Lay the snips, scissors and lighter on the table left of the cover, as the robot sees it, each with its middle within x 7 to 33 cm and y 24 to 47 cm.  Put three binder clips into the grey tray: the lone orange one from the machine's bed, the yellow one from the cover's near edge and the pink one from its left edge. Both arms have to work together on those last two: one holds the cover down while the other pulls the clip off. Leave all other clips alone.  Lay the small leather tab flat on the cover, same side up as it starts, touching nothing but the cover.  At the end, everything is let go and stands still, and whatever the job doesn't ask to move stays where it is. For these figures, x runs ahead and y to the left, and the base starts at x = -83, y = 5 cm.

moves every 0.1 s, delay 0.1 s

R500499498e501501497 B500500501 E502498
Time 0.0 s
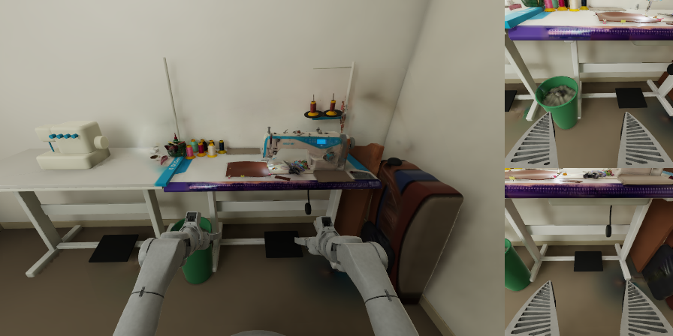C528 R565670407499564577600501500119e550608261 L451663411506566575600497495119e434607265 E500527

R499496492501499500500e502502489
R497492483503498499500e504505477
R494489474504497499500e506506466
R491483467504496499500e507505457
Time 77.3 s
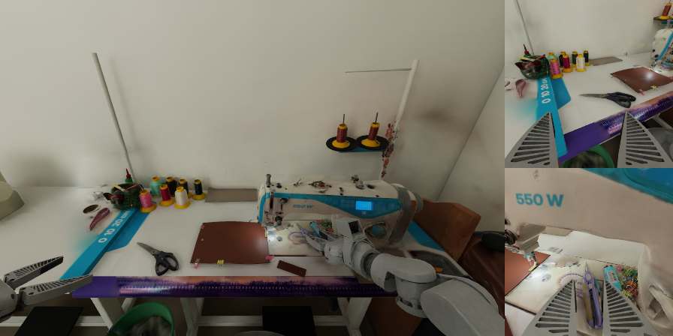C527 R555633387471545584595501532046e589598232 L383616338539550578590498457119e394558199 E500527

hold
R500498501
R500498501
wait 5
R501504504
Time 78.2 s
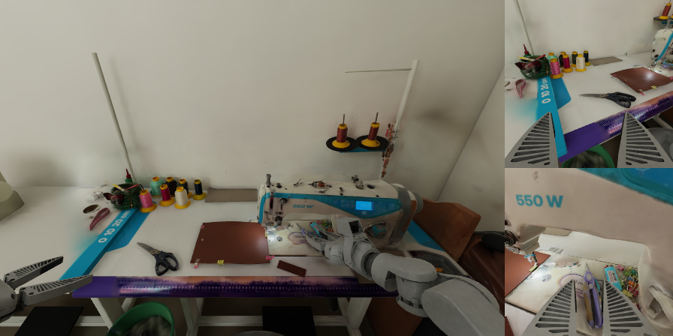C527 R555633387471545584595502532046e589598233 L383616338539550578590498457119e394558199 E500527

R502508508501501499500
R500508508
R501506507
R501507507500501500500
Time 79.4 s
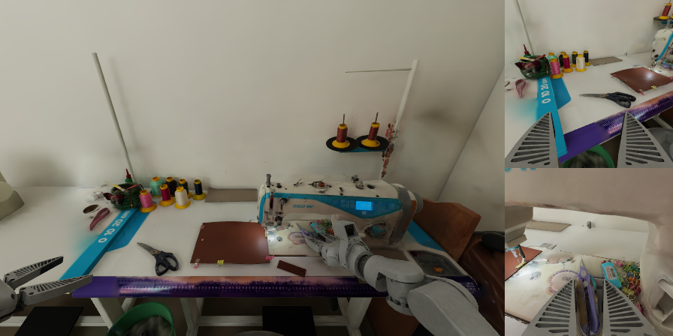C527 R556640392473545585596501529029e587599235 L383616338539550578590498457119e394558199 E500527

R498501499500500500471
R500501499500500499472
R500501499500500500472
R500495499
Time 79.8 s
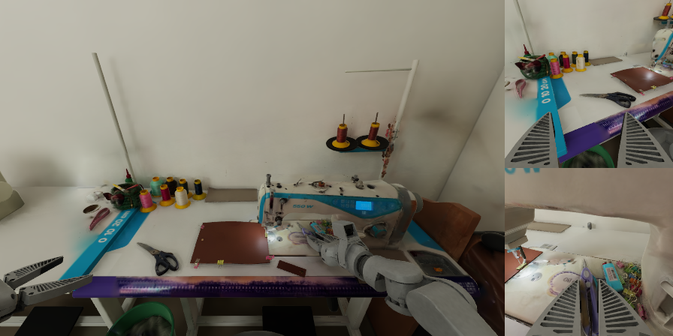C527 R556640392473545585596501529029e587599235 L383616338539550578590498457119e394558199 E500527

R501489498
R501488498
R502489495
R503489492
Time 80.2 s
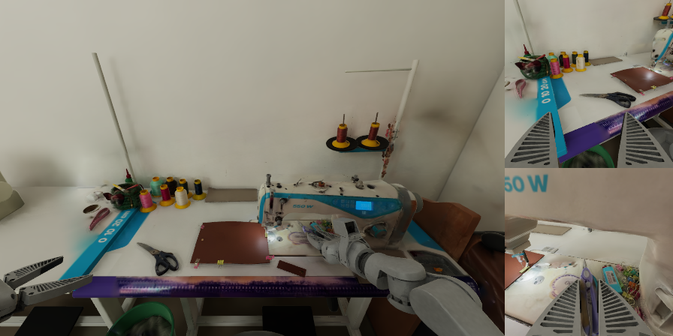C527 R556635391473545585596501529029e587599234 L383616338539550578590498457119e394558199 E500527

R503490492
R502495495
R501499498
hold
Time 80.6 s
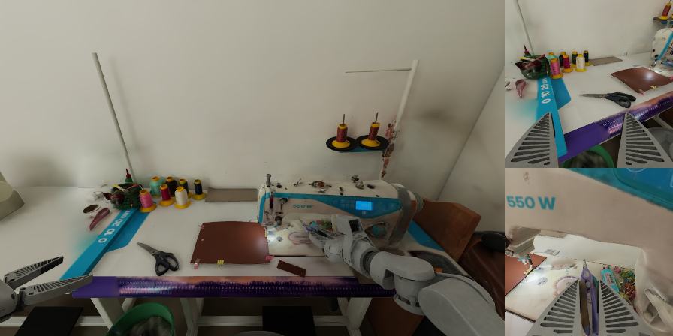C527 R556633389473545585596501529029e588598233 L383616338539550578590498457119e394558199 E500527

hold
R497499494500499500490
R494498489500497500490
R492498488500497500490
R491497488500497500490
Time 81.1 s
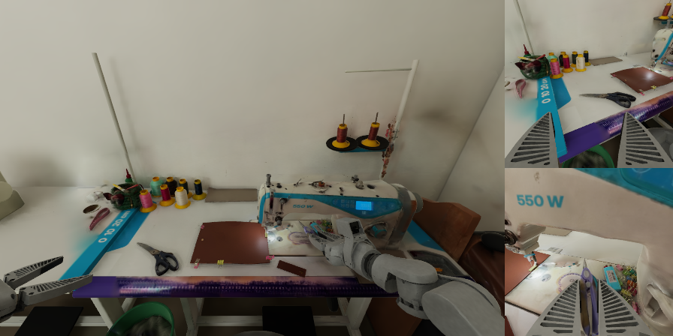C527 R555633386471545584595501532029e589597231 L383616338539550578590498457119e394558199 E500527

R490496488500497500490
R490496488500497500490
R490497487500497500490
R491498488500497500490
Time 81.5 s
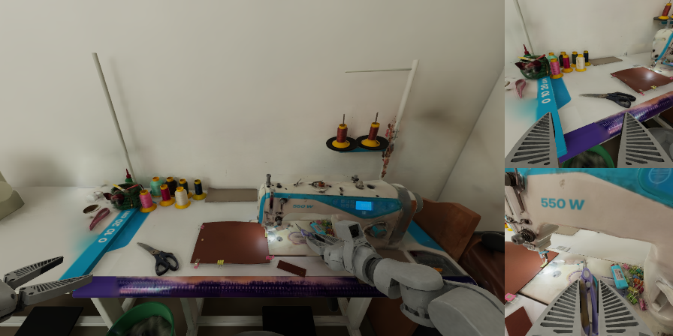C527 R551632381468545583594500535029e590596227 L383616338539550578590498457119e394558199 E500527

R491498489500497501490
R491496490
R490496489501498500490
R489497488501497500490
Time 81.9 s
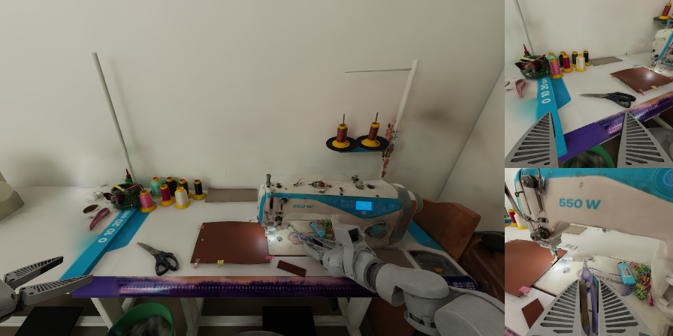C527 R547631376465545582592501539029e591594223 L383616338539550578590498457119e394558199 E500527

R490498488
R489498488500497500490
R489497489
R490497490500497500490
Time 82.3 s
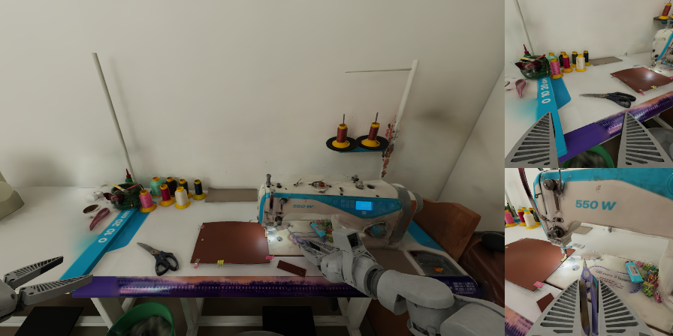C527 R544630372463545581591501541029e592593221 L383616338539550578590498457119e394558199 E500527

R490498491
R488498491
R487498491
R488500491
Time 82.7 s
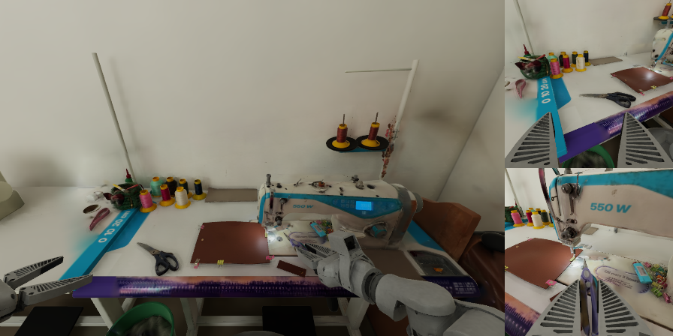C527 R539629369461545580590501543029e591592218 L383616338539550578590498457119e394558199 E500527

R488500492
R488500492500499500490
R488499491
R490499492
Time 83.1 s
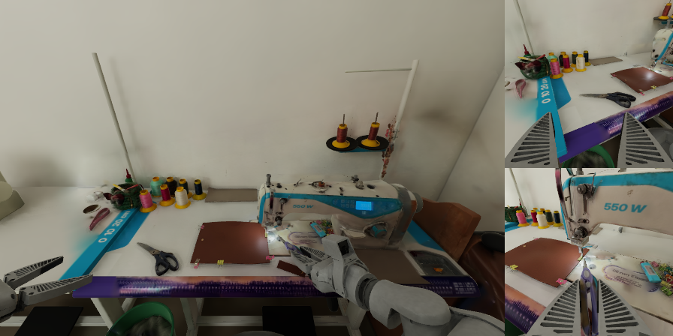C527 R534629365460545580590501544029e590592217 L383616338539550578590498457119e394558199 E500527

R488498497
R487499500
R486498502
R486498503
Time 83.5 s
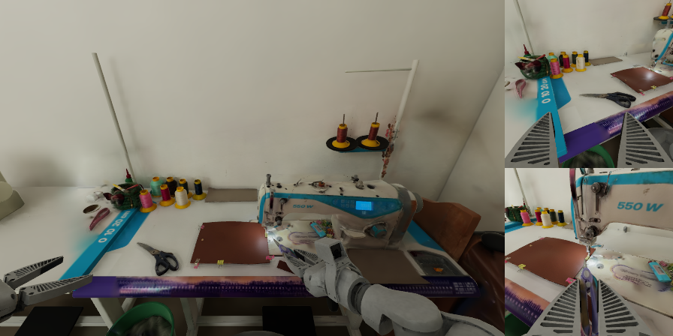C527 R529630364460545580590501544029e588593216 L383616338539550578590498457119e394558199 E500527

R486498503
R487497504
R486497503
R488497503
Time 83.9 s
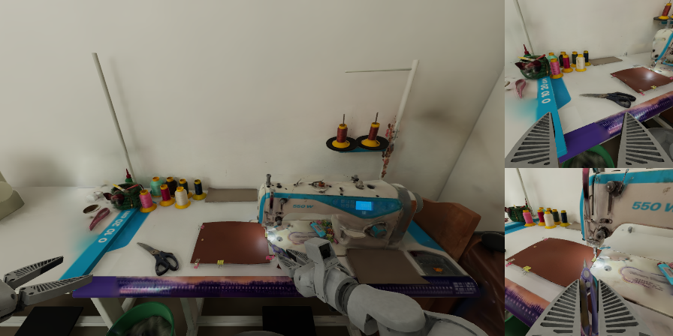C527 R523630364460545580590501544029e586595218 L383616338539550578590498457119e394558199 E500527

R488497505
R488498506
R487498507
R487499507
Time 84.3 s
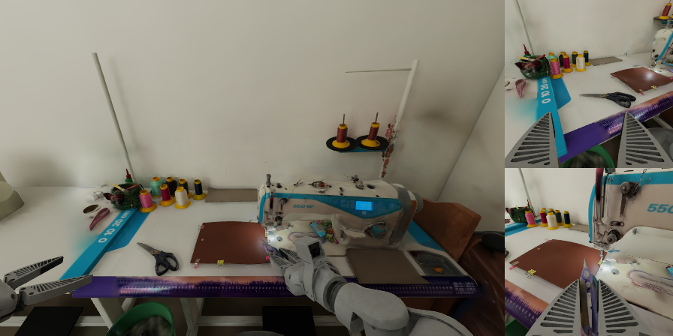C527 R517630365460545580590502544029e583597221 L383616338539550578590498457119e394558199 E500527

R487498507501499500490
R488499507
R487499507e488506509
R488499506e487506509
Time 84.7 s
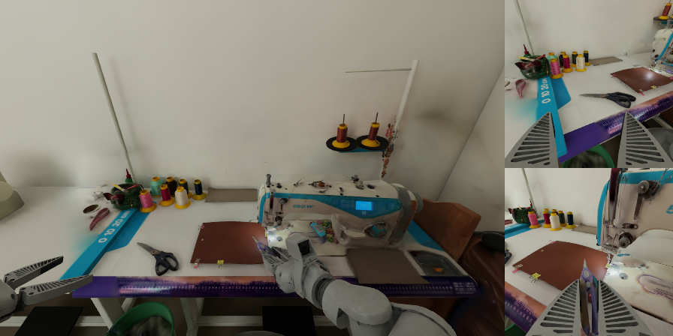C527 R511630367459545580589501545028e580599225 L383616338539550578590498457119e394558199 E500527

R487498506500499500490
R488499507
R487498508
R487499508500499499490
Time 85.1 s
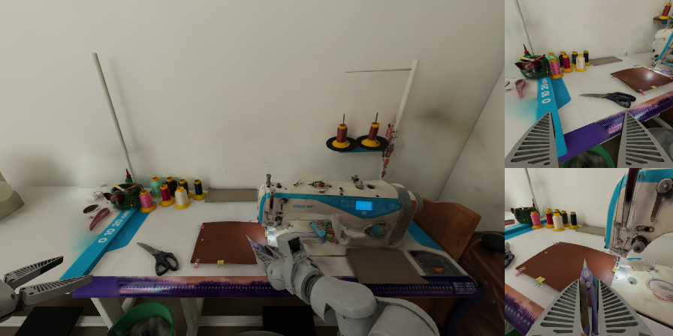C527 R506630368458545579589502546028e576601228 L383616338539550578590498457119e394558199 E500527

R487498508
R488498509
R487498508501499500490
R488499507
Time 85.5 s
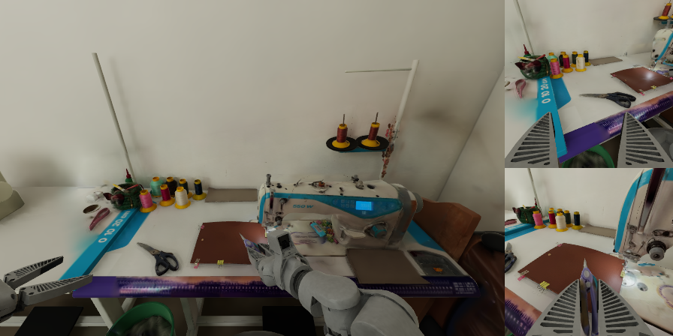C527 R501630370457546578588501548028e573602232 L383616338539550578590498457119e394558199 E500527

R488498507
R487497508501499500490
R487498508
R487499508
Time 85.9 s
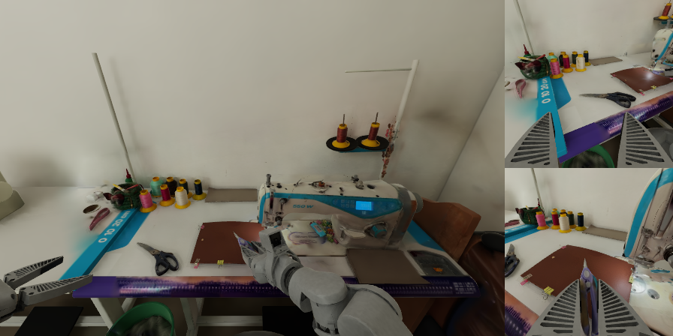C527 R495630372456545578587501549028e570603235 L383616338539550578590498457119e394558199 E500527

R487499508500499500490
R487498508
R485498507501498500490
R487498507
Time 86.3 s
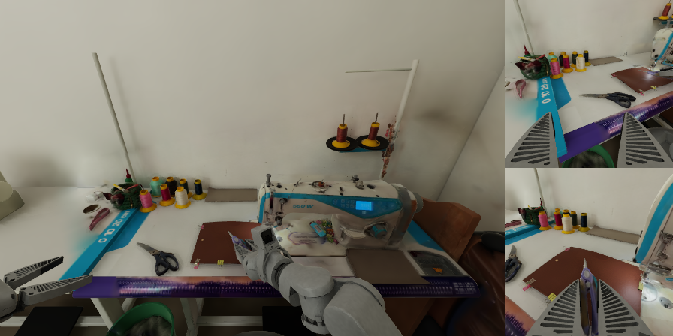C527 R490631374455546577586501550028e567604239 L383616338539550578590498457119e394558199 E500527

R488497508
R486496508501499500490
R486497509
R486498509500499500490
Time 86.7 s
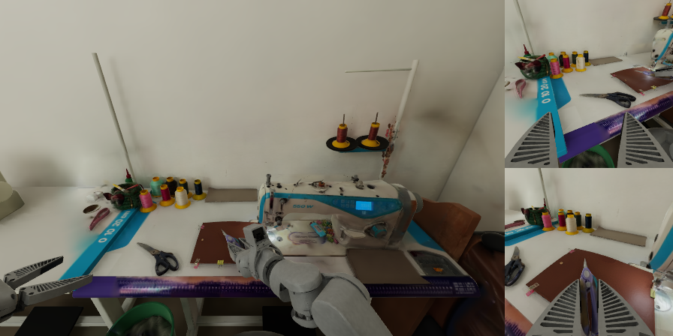C527 R484631377454545576586501552028e564604243 L383616338539550578590498457119e394558199 E500527

R486499508
R486498507500499500490
R486498507
R488498507501499500490
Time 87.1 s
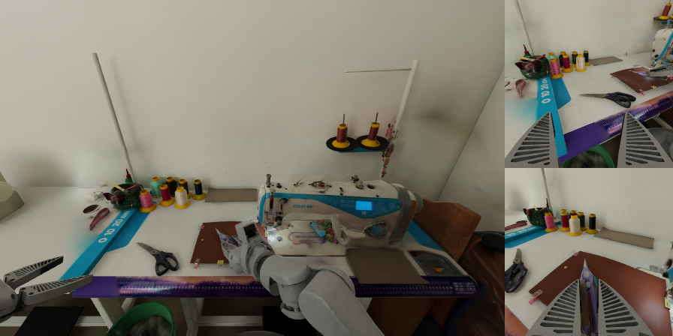C527 R479631379453546575585501553028e561605246 L383616338539550578590498457119e394558199 E500527

R487498507
R486497508501498500490
R485496508
R485496508
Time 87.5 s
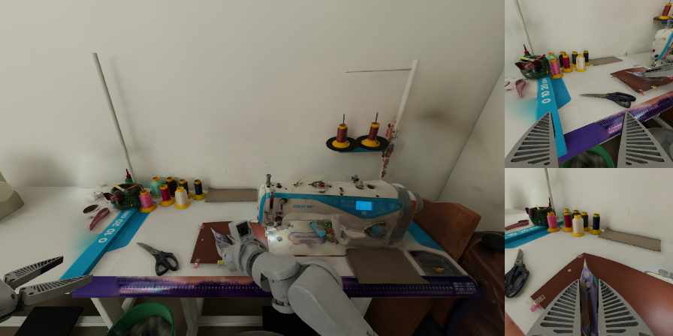C527 R474632381451546574584501554028e558604250 L383616338539550578590498457119e394558199 E500527

R484496508
R485496509501499500490
R485496508
R487495508
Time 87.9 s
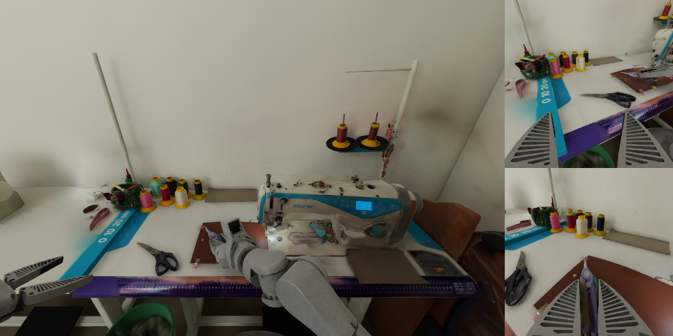C527 R468632383451546574583501555028e555604253 L383616338539550578590498457119e394558199 E500527

R486495507501499501490
R486496508
R485496508501498500490
R484496508
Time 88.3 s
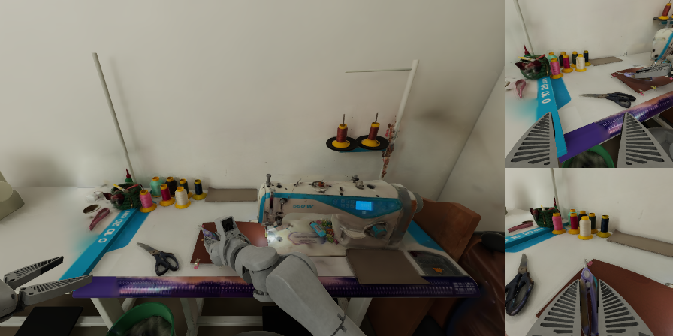C527 R463632385449546573582501557028e551603256 L383616338539550578590498457119e394558199 E500527

R485496508
R484496507501499501490
R485495508501498501490
R486496508
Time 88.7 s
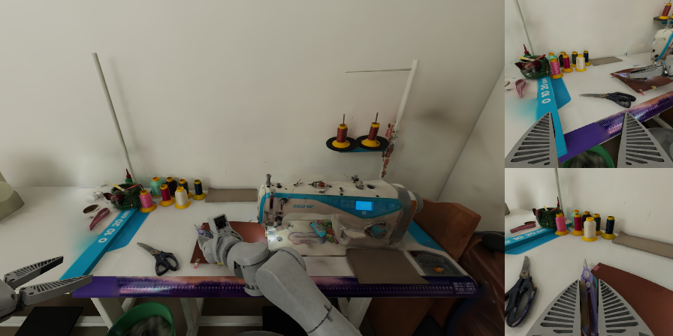C527 R457633387448546572581501558028e548602259 L383616338539550578590498457119e394558199 E500527

R485495507e488496507
R484496507
R483496506501498500490
R483496507
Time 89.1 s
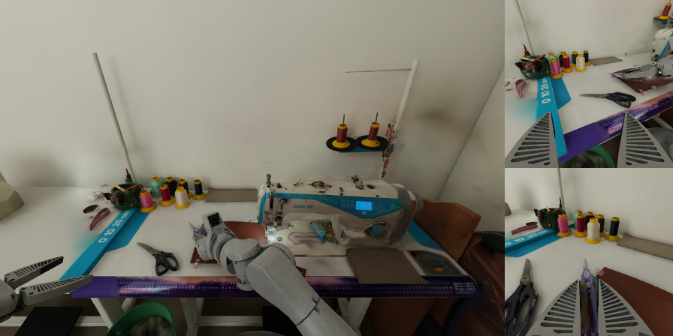C527 R452633389447546571581501559028e545601262 L383616338539550578590498457119e394558199 E500527

R484495508
R484495507501498501490
R485495508
R485495507
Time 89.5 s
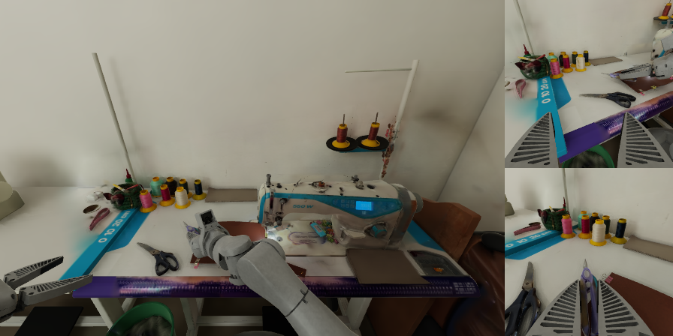C527 R447633391446546571580501561028e541599265 L383616338539550578590498457119e394558199 E500527

R484495506
R485495507501499500490
R485496508
R484495508501498500490
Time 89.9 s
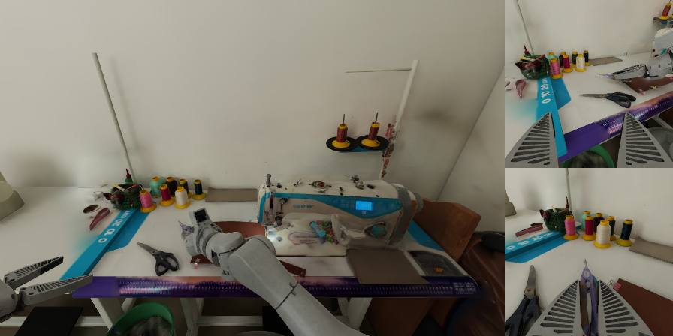C527 R441633393445546570579501561028e538597268 L383616338539550578590498457119e394558199 E500527

R484495507
R484495508
R484495507501498501490
R484496507
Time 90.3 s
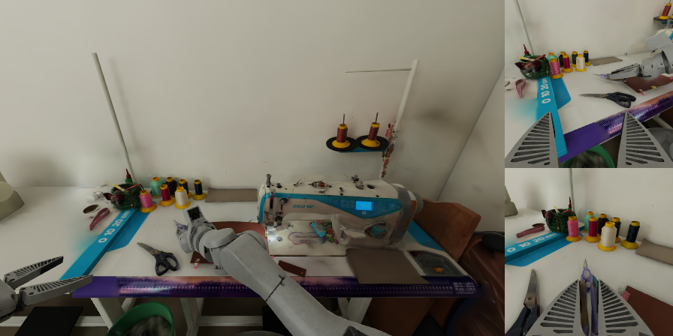C527 R435633395444546569578501563028e534595271 L383616338539550578590498457119e394558199 E500527

R484498507
R484499506
R484499506501498500490e496493513
R488498505e499494513
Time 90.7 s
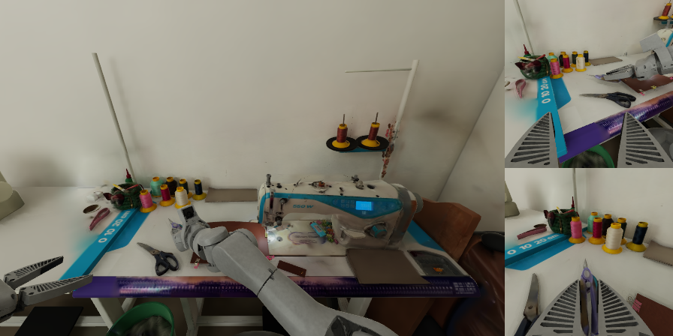C527 R429635397442546568576501565028e532593274 L383616338539550578590498457119e394558199 E500527

R494501507
R495507505
R494508503
R494504502
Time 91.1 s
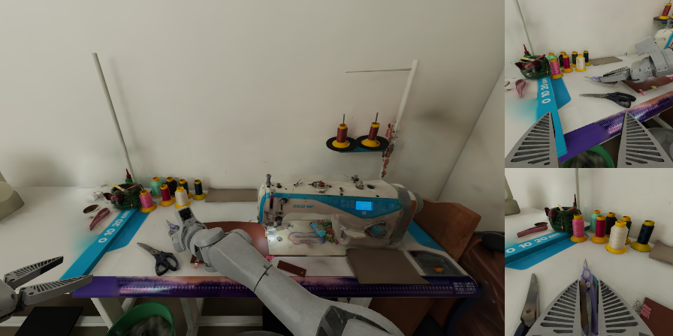C527 R428638398443546568576501564028e531591277 L383616338539550578590498457119e394558199 E500527

R496504501
R497505501e505500506
R498504501e506500507
R502500505
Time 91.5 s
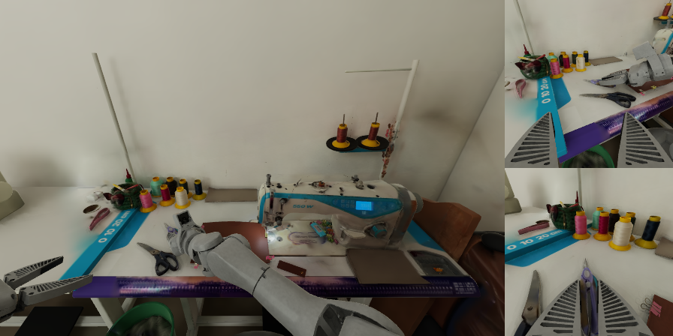C527 R426640398442545567576501565028e531591277 L383616338539550578590498457119e394558199 E500527

R502500503
R501500502500500500518
R501500501500500500518
R501500501500500500518
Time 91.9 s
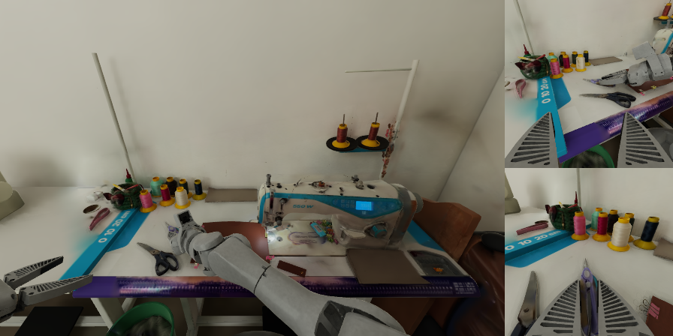C527 R427640399442545568576501565041e532591278 L383616338539550578590498457119e394558199 E500527

hold
hold
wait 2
R499493500
R499487500
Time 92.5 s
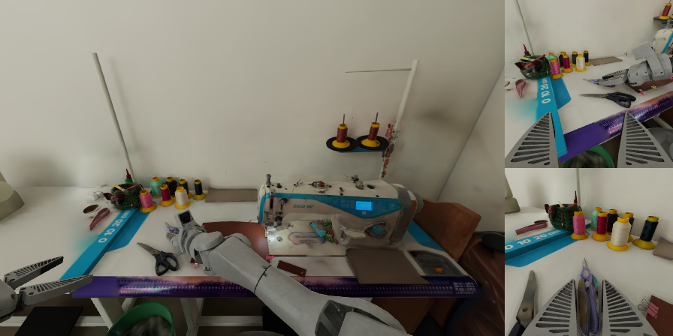C527 R426639399442545568576501565045e532591279 L383616338539550578590498457119e394558199 E500527

R501486500
R502486501
R502486502
R502491502
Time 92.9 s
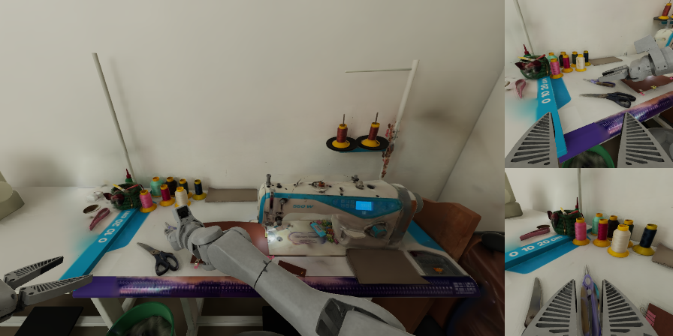C527 R426633398442545568576501565045e532591279 L383616338539550578590498457119e394558199 E500527

R502497501
hold
R502501501
R502502501
